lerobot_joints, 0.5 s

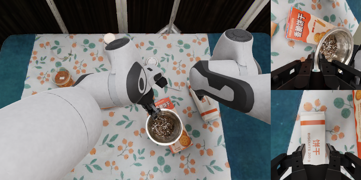R joints -15 19 10 -125 -10 134 119, 509 -309 87, -18 -6 -98, -32 95 0, 45. L joints -30 17 2 -124 -37 125 2, 412 -81 130, -36 -35 -86, -67 -55 50, 9. Camera 236 -14 844, 36 0 -93, 2 -100 1
{"right_j1.pos": -14.6, "right_j2.pos": 19.1, "right_j3.pos": 9.6, "right_j4.pos": -125.4, "right_j5.pos": -10.0, "right_j6.pos": 133.5, "right_j7.pos": 118.7, "right_grip.pos": 53, "left_j1.pos": -30.2, "left_j2.pos": 16.7, "left_j3.pos": 2.0, "left_j4.pos": -123.6, "left_j5.pos": -36.7, "left_j6.pos": 124.7, "left_j7.pos": 1.9, "left_grip.pos": 11}

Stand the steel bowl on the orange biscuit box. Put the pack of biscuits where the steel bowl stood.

{"right_j1.pos": -14.3, "right_j2.pos": 25.0, "right_j3.pos": 8.5, "right_j4.pos": -123.7, "right_j5.pos": -12.2, "right_j6.pos": 138.6, "right_j7.pos": 119.0, "right_grip.pos": 100, "left_j1.pos": -32.2, "left_j2.pos": 25.0, "left_j3.pos": 1.3, "left_j4.pos": -112.3, "left_j5.pos": -34.5, "left_j6.pos": 121.9, "left_j7.pos": -4.6, "left_grip.pos": 0}
